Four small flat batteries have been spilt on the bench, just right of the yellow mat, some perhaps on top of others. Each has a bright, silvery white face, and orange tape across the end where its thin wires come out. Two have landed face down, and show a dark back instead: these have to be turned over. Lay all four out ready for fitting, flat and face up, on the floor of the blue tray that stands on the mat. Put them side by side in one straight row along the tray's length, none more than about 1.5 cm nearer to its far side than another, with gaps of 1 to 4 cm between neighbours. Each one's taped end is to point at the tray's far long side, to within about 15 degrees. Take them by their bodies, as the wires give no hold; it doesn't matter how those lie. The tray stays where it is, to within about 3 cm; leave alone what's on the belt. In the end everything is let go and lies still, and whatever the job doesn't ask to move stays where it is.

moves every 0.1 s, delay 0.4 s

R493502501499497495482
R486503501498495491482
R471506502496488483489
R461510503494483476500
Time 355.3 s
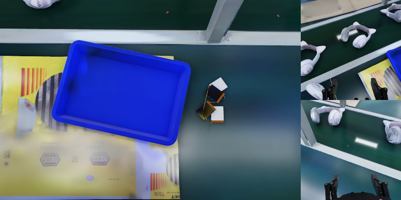C578 R610678305471554579593497536070e598657180 L391650305531558575592502460071e390651187

R452511503493479474500
R450511503492477474500
R451511502492474474500
R452509502492472475500
R454509500492471476500
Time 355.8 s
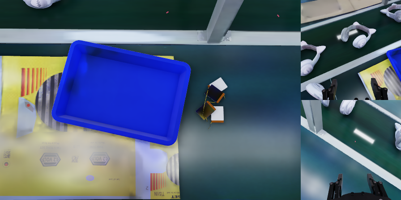C578 R599682307476568570581475553052e606650183 L391650305531558575592502460071e390651187

R457508499492470477500
R462506496492469478500
R462505496491466478500e490514560
R458503497491462480500e481523562
R455501497491460482500e483501568
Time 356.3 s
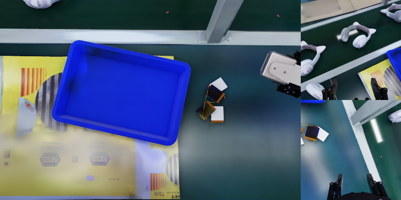C578 R574689307481587547533461586052e624632204 L391650305531558575592502460071e390651187

R458500498492464487500
R466503496490464487500
R469507496490465488500e477459563
R472510497491466490500e470465557
R483513501495478494500
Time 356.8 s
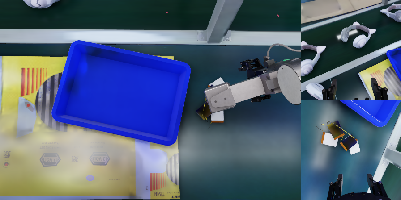C578 R555694301490597520466478591052e620631233 L391650305531558575592502460071e390651187

R492516503497490497500
R497511500498496499500
R499504499e497495504
Re499494502
hold
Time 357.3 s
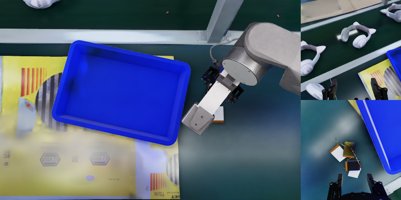C578 R541700298499600501423498564052e611618257 L391650305531558575592502460071e390651187

hold
hold
R501508500
R503516500
R504525499500501499500
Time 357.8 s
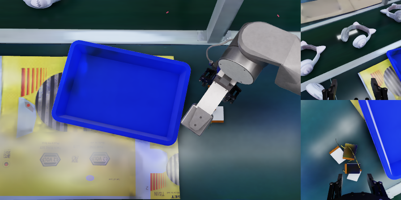C578 R540702298499600500421500562052e609617259 L391650305531558575592502460071e390651187

R503529499e494498506
R502522498e495493507
R504510500
R501503501500500500479
R501502500500500500479
R501501500500500500487
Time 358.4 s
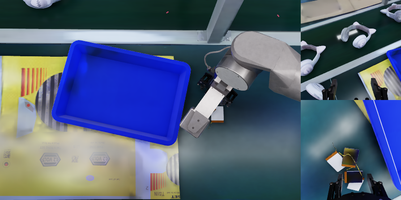C578 R541712297500600500422499562052e608619260 L391650305531558575592502460071e390651187

R500501500500500500491
R500500500500500500491
R500500500500500500491
R500498500
R500496500
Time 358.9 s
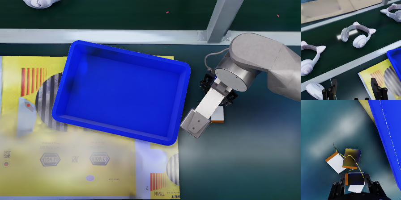C578 R542713298500600501422500562041e608618261 L391650305531558575592502460071e390651187

R500496500e499490503
R500497500e499491503
R501498501
hold
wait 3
R500491500 L510503499499503499477
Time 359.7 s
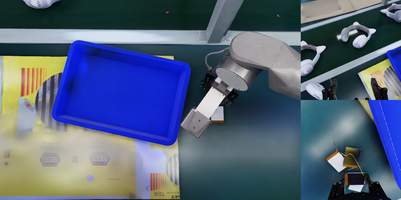C578 R542712298500600501422500562041e608615261 L391650305531558575592502460071e390651187

R500482500 L520505498497507498477
R491467500500498508490 L541510495495514495486e488483497
R483457500500496516490e519482482 L555513494494518494500e485479498
R478461500502495524490e524487473 L559519492493520493500
R474469500503494529490 L563518492494521492500
R474477496503494530490 L563517493496521490500
R474481495503494530490 L564515493498521488500e487488514
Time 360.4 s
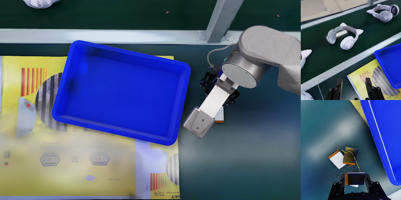C578 R539703296492600499421494560041e611613258 L403652304545559567585495447048e387648187

R474484493503494529490 L563516493499520487500e487488515
R475486495504495529490 L561520492499519488500
R475486495505496530490e504519486 L562518492500518485500
R476487494505496529490e500523491 L562516493502517484500
R475488493505497529490 L563515493503516483500e507518531
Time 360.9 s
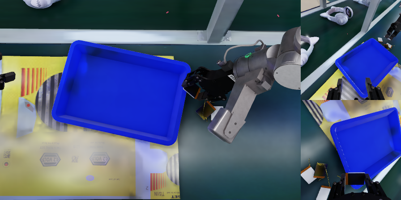C578 R523688295441581501429448548041e620612245 L436660299576551540557478421048e382644193

R473488493505497530490 L564514493503516482500e515527533
R474488492505497528490 L561515494504514482500
R475489493505498527490 L561513495505512481500
R481493495503499520490 L546509496503509485500
R487499496501500512490 L531506498502506489500e515513517
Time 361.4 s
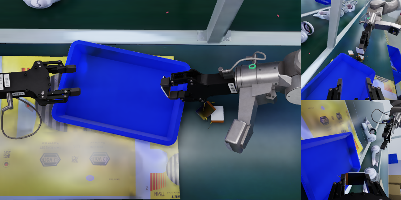C578 R508678293407536502466412534041e621621240 L468668295596526514522470407048e383648205

R494499500501500506490e495513498 L514502501501502495500e503502510
Re498508497 L505503500
hold
hold
hold
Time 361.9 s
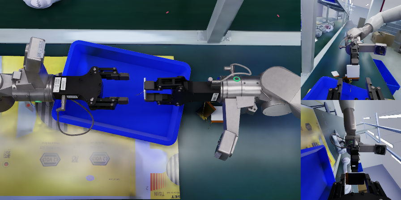C578 R499673290400500501500403525041e615633244 L491673292600500498499474403048e395662216

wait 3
L509500500
L518501501
L522500499
L521499499500500499500
L512498499500500499473e499499504
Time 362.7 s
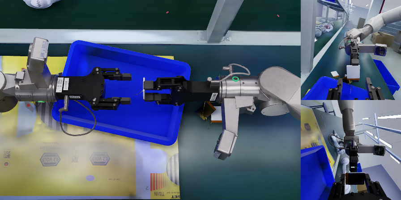C578 R499673291400500501501403525041e615635243 L492673292600500499499473404048e396662216

L504499499500500500473e495496503
L499501500500500501484
L499501500500500500491
L499501500500500500491
L499501500500500500491
